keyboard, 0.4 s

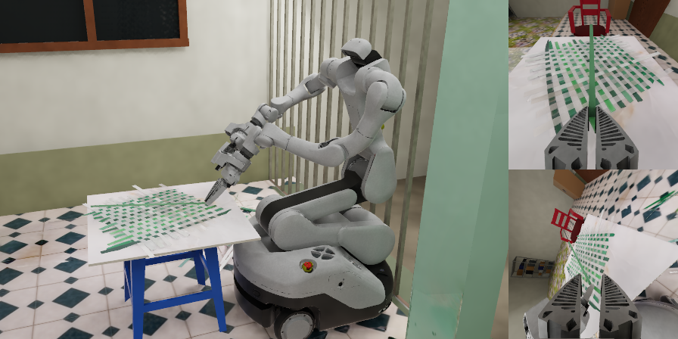R -164 692 1967, -66 56 -50, 24 79 57, 48. L -188 799 1816, -62 76 -17, -27 0 96, 15. Camera 835, 0 34 94, 100 0 0

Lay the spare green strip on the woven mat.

R> z2 L> z18
